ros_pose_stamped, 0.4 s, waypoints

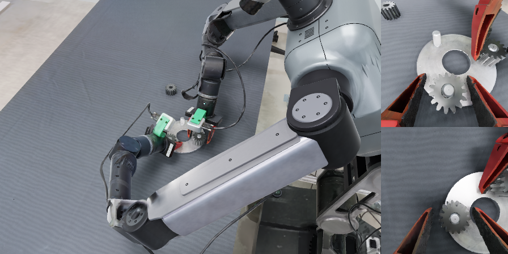R 254 -2 38, 7 42 -91, 98 -18 -1, 58. L 342 22 18, -32 -74 -60, -92 39 1, 57. Camera 122 614 829, 17 -62 -77, -97 -26 0
right_pose: {position: {x: 0.2538, y: -0.0019, z: 0.0382}, orientation: {x: -0.751, y: -0.624, z: -0.165, w: 0.141}}
right_gripper: {position: 0.0577}
left_pose: {position: {x: 0.3416, y: 0.0218, z: 0.0184}, orientation: {x: 0.498, y: -0.742, z: 0.243, w: 0.376}}
left_gripper: {position: 0.0574}

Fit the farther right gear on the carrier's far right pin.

right_pose: {position: {x: 0.2584, y: -0.0021, z: 0.0880}, orientation: {x: -0.753, y: -0.621, z: -0.169, w: 0.137}}
right_gripper: {position: 0.0578}
left_pose: {position: {x: 0.3448, y: 0.0267, z: 0.0134}, orientation: {x: 0.498, y: -0.748, z: 0.243, w: 0.365}}
left_gripper: {position: 0.0576}
